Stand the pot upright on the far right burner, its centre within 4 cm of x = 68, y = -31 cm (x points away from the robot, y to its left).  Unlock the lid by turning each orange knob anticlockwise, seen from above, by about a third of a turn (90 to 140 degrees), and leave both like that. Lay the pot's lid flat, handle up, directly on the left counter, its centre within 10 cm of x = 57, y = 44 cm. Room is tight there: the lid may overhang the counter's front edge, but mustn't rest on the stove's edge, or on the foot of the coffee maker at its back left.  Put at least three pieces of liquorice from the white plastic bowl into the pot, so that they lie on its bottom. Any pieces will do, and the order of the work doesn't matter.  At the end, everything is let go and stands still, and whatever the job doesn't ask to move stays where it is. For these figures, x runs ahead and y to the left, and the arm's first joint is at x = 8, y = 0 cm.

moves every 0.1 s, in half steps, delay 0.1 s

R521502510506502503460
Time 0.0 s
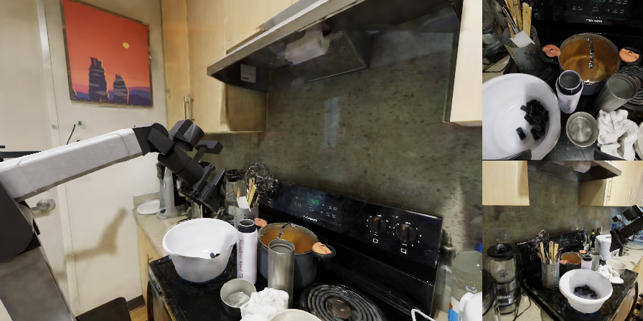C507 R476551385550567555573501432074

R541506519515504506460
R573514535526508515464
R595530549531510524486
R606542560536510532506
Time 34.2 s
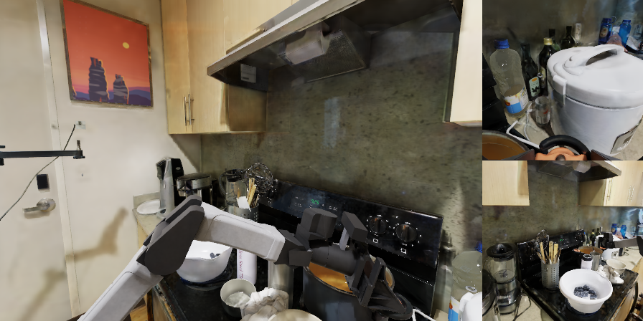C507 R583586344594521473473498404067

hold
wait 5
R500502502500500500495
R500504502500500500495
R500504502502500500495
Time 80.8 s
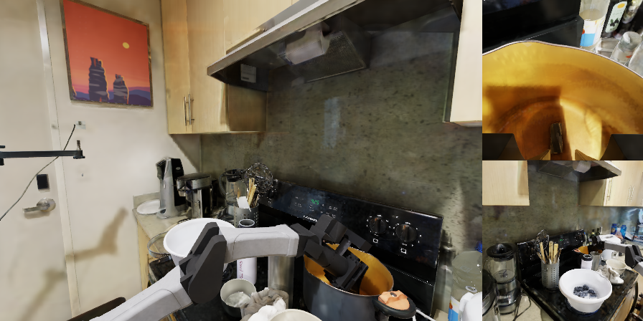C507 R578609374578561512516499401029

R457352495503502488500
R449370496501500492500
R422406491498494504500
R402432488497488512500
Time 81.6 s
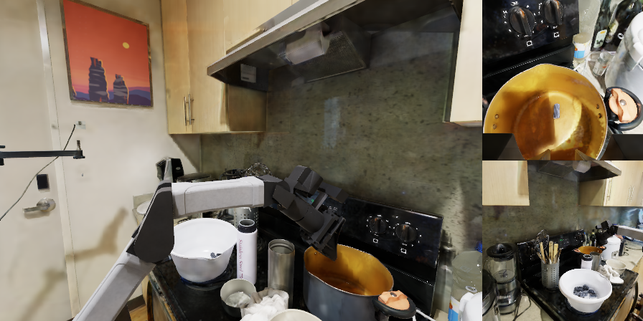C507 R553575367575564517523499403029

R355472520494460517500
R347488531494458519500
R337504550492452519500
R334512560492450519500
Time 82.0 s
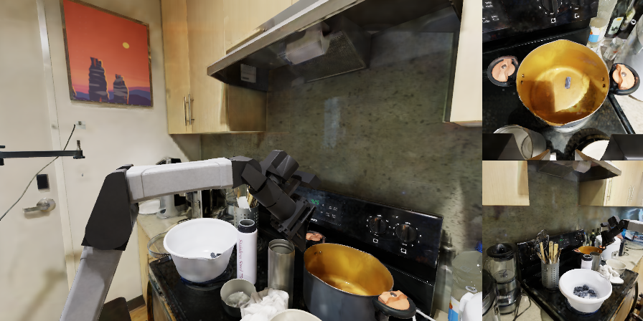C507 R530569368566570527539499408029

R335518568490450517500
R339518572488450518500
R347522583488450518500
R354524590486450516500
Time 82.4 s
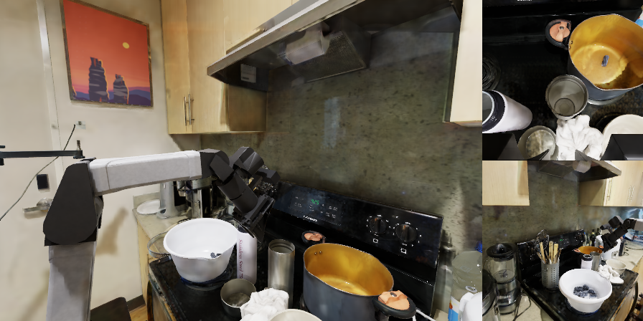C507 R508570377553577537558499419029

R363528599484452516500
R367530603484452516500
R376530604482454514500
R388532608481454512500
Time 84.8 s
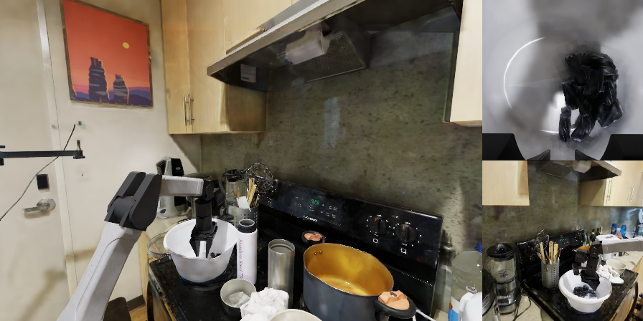C507 R464608409500599510600501492029

hold
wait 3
R500520502
R500538504
R500554502
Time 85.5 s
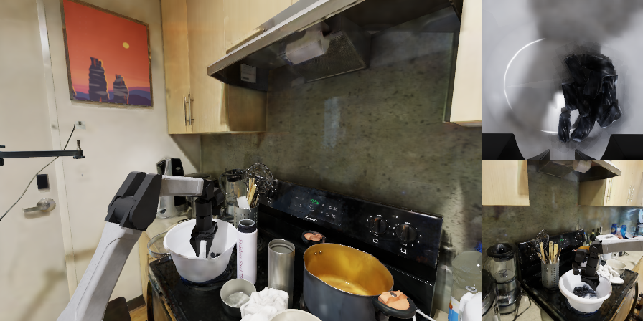C507 R465608410501599512600500492029

R495566495
R493562489494502503500
R492550487494502503500
R493540489
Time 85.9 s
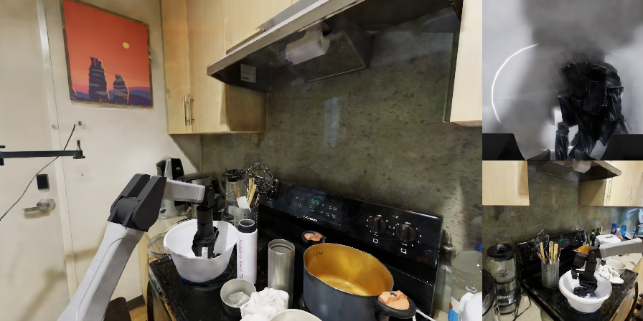C507 R465616411501599512600500492029

R493538491
R493542491
R491542489494502503500
R491534489
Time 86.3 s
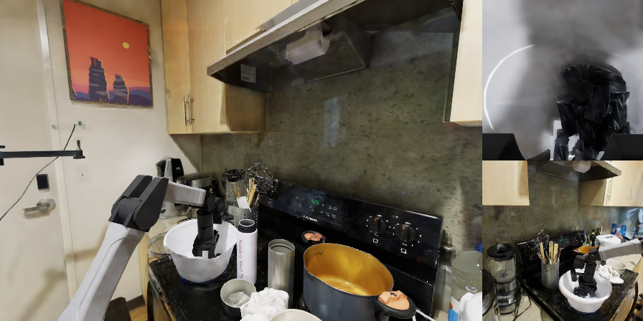C507 R466619411501599512600500492029

R490526487
R491518489
R493516489
R493516489
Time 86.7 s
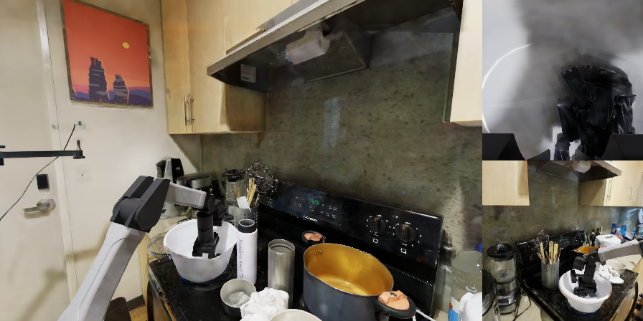C507 R466621411501599512600500492029

R493516489
R493514491
R495508495
R498502498
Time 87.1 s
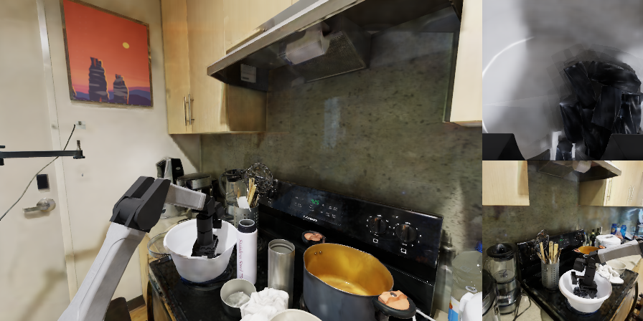C507 R465623410500599510600501492029

hold
hold
hold
R502498500500500500471
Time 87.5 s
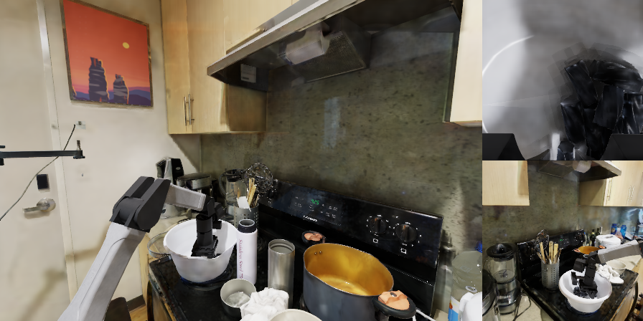C507 R464623410500599510600501491029

R504498500500500500471
R504498500500500500484
R504500500500500500485
R504498500500500500485
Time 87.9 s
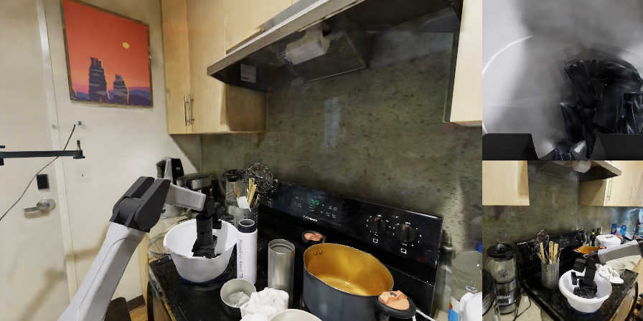C507 R464623410500599510600501491015

hold
R502472502
R500444502
R503408510
R507382521509500495490
R506368532521508491490
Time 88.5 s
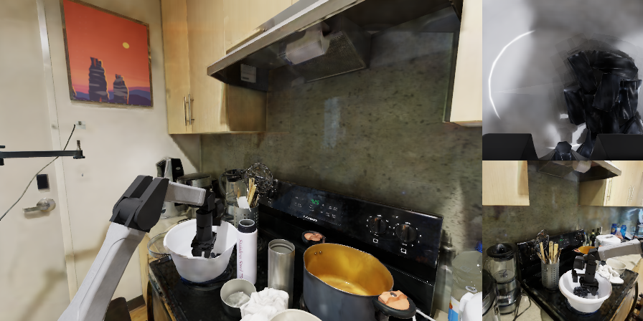C507 R464613408498600506600502491015

R504364534529516488490
R498360534541530487490
R496348537552540484490
R506346519558548481490
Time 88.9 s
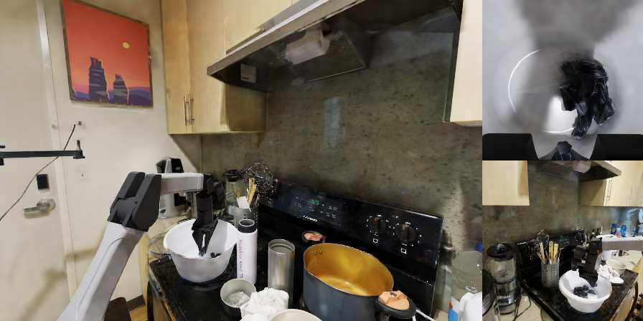C507 R465598413504598518598500480015

R521354504560554481490
R550388448546558484490
R579424406533560488490
R608450376523560489490
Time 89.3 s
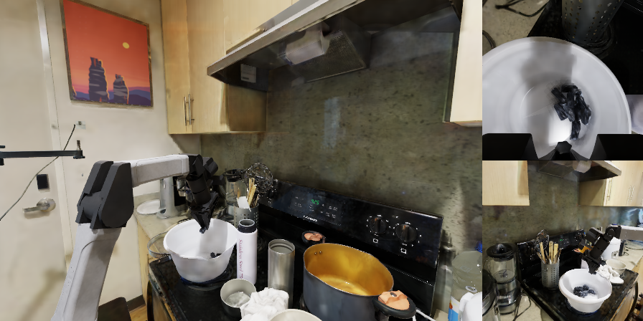C507 R469581413520589541591499458015

R613458371519556488490
R612460376517550488490
R611462382518548486490
R615468387516546484490
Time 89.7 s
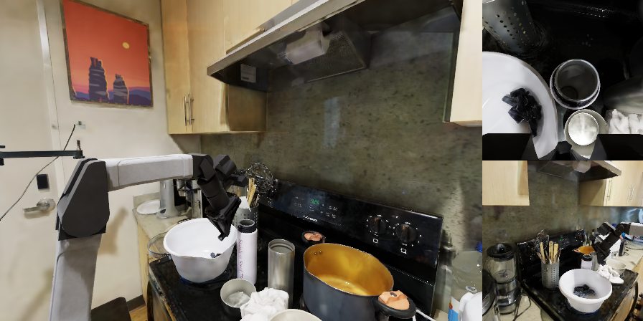C507 R492577392541583539571499429015

R614474391514546484490
R616478397514546482490
R621484401512546482490
R621500419510540487490
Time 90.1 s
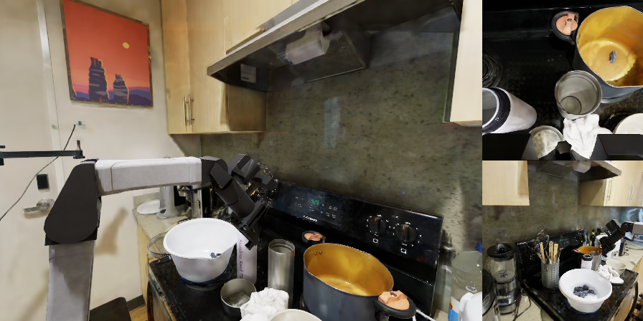C507 R513574375559574533550499413015

R624514439507534489490
R621514469506524487490
R619502488508516483490
R607490499510508483490
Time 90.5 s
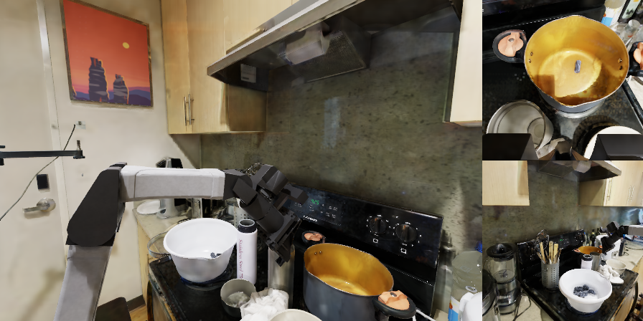C507 R533581369566571525536499407015

R595488503508504483490
R560484499507502489490
R532478498505500491490
R518472496503500492490
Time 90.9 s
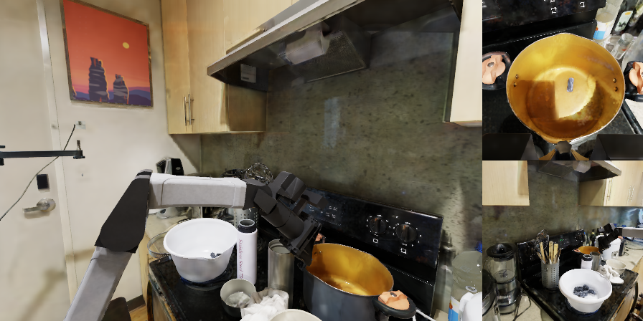C507 R543583369569568524534499406015

R514468496505500491490
R514468496505500491490
R514468496505500493490
R512472497503500494490
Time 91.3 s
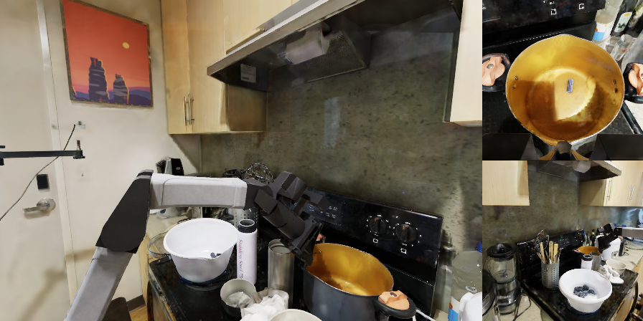C507 R544582369570567525534499406015

R506484497
hold
hold
hold
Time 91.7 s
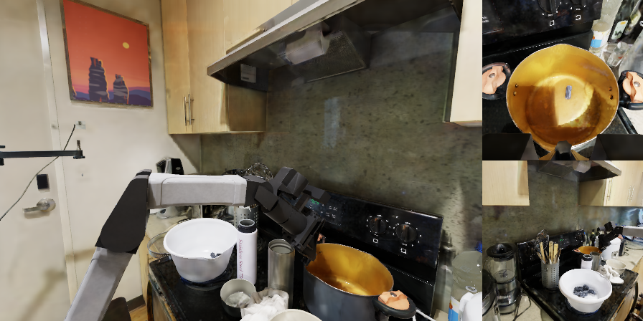C507 R546579369572565525533500406015

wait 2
R522508499500508498490
R545512503502518496490
R571520503501526494490
R583528502501534492490
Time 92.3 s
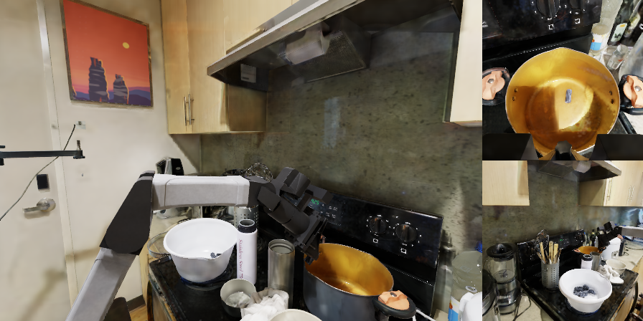C507 R551580370574563523530500405015

R585532502501538492490
R583532502501540490490
R581534502501540490490
R577538503501538490490
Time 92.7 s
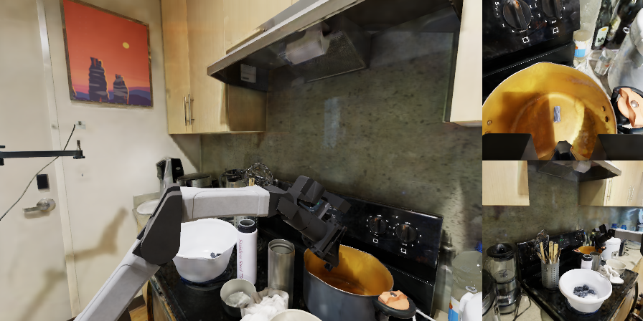C507 R565586370580559510513500401015

R569550504501532492490
R557562505500528496490
R543576507498520500490
R535584506498514500490
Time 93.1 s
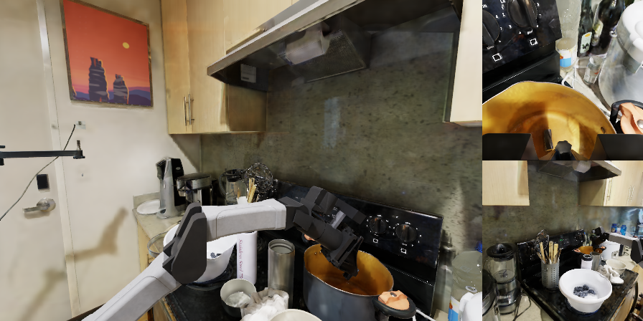C507 R577594369583555500500500400015

R529588507498508502490
R529584507498506502490
R523576505
R517566506
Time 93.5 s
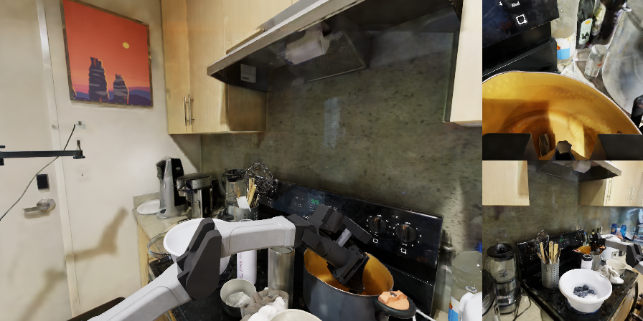C507 R581607370582557498499499400015

R513554505
R508554501
R502550500
R496554497497504508490
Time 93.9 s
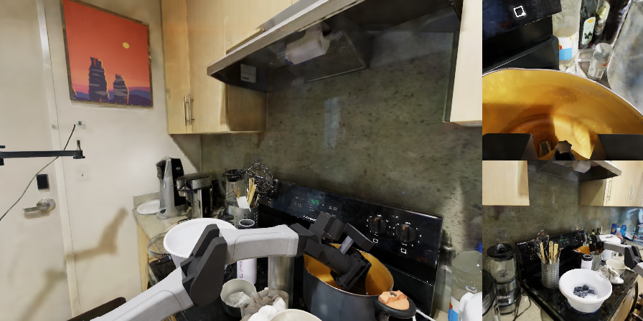C507 R584609371584554499499501400015

R493552495497504508515
R494546497497504508515
R491514495497504506514
R490486497498504502500
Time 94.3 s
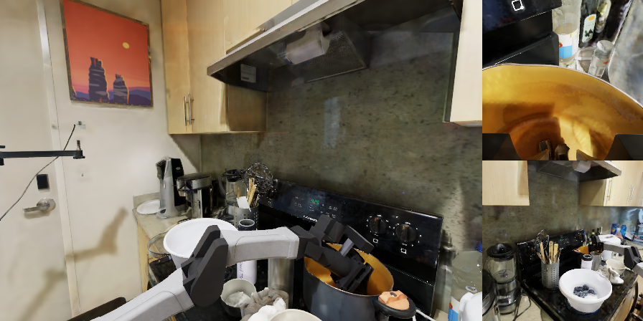C507 R584612371583555499498500400031

R482446498
R476408501499504494500
R460374503501504492500
R456338503502504486500
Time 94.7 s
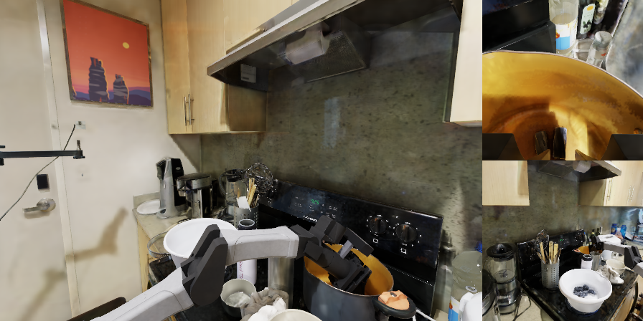C507 R580611370581559497497498400029

R442324505502500486500
R431332508503496490500
R402362508500486500500
R382390506499478510500
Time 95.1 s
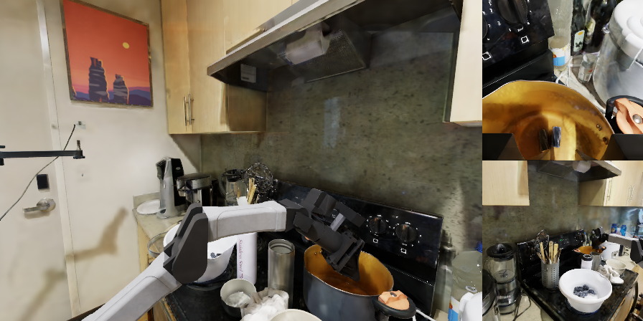C507 R572587368583555497497499400029

R366410504498470516500
R364414506500464516500
R357420515500462516500
R351428520500462516500
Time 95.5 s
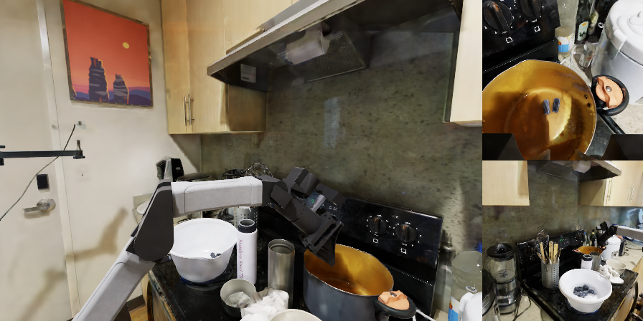C507 R551577365575566506509498400029

R339448538500462514500
R331466551499464512500
R324480560497466512500
R324488560497470512500
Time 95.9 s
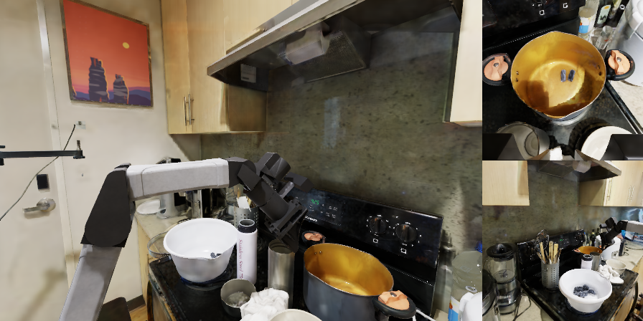C507 R526572370567572517526499403029

R333492565499478510500
R339496570499488510500
R351500583499500510524
R362504587499512510524
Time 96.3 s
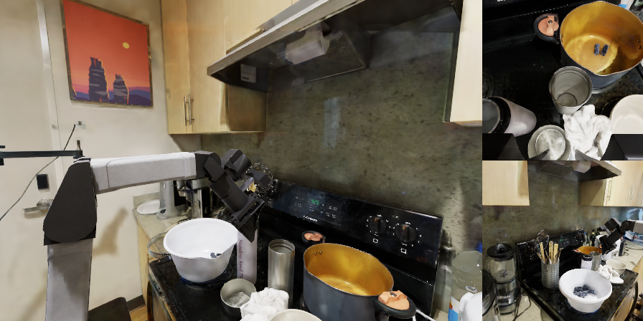C507 R499572384558578524539499408042

R372506594499522508511
R383504597501528506500
R396508607502534502500
R403516611502536502500
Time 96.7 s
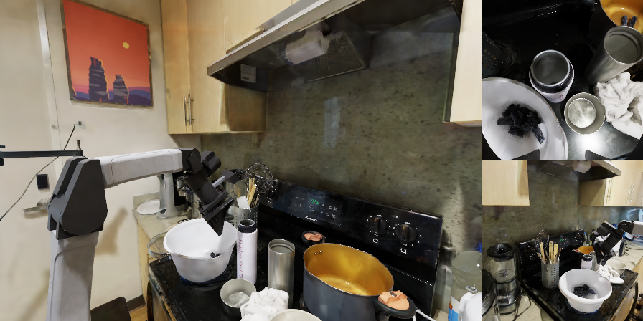C507 R476575400552584517535497407053

R421538596504536502500
R438556586508536501500
R461576557506536501500
R475588543504532502500
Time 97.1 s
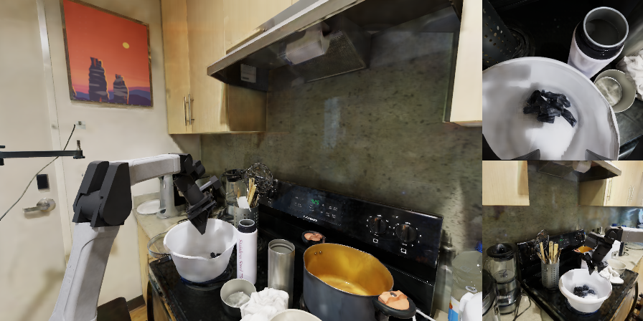C507 R464586414551586508522496403053

R484598532504530502500
R486616520498526504500
R486614514497522506500
R485602510495518505500
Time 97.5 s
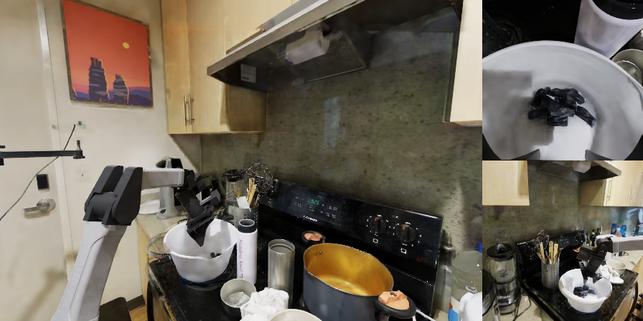C507 R463599419550586505510500400053

R484562504496510502500
R484530502
R486512500
R486508502
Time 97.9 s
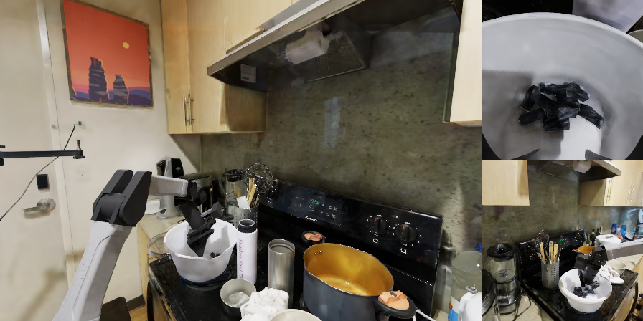C507 R463609420549587500503498400053

R486508502
R486508500
R490506499
R496504498
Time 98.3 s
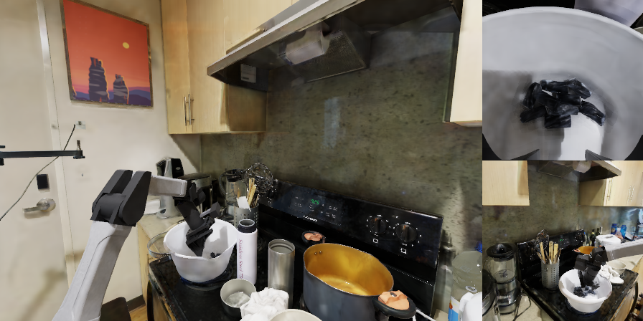C507 R461609420549587500504498400053

hold
hold
hold
hold
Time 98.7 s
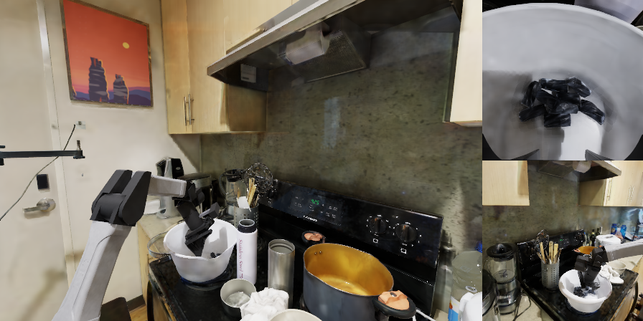C507 R461610420549587500504498400053

hold
R507516505
R515534508
R521546508
R524552499
